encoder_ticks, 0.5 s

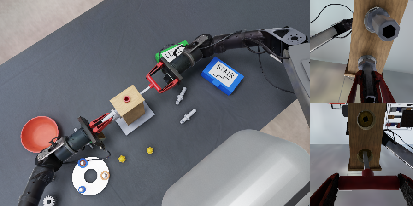R joints 10 137 -97 -89 50 -123, 443 -121 172, -1 100 1, -100 -1 -1, 63. L joints -10 146 -107 86 -56 117, 448 76 170, -4 -99 11, 99 -6 -14, 14. Camera 222 61 919, 21 -17 -96, -63 -77 0
2166,3604,949,1030,2617,654,63,1938,3711,835,3025,1413,3379,14

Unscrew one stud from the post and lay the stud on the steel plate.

2166,3604,949,1030,2617,654,48,1913,3682,889,3076,1468,3338,0
